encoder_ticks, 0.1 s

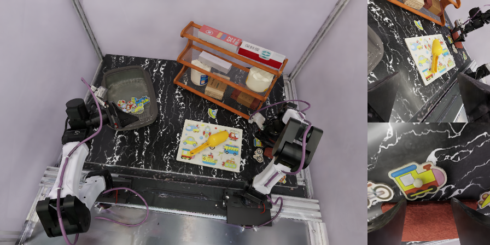R joints -24 104 62 -48 -15 -90, 287 -420 23, 11 24 -96, 92 -40 1, 62. L joints 11 50 37 -11 61 -21, 247 198 248, 61 -77 -20, -49 -56 66, 85. Camera -165 -34 975, 48 3 -88, 6 -100 1
1775,3233,2756,1502,1875,1021,62,2173,2620,2467,1922,2737,1803,85

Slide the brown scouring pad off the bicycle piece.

1771,3234,2760,1484,1887,1016,63,2173,2620,2467,1922,2737,1803,85
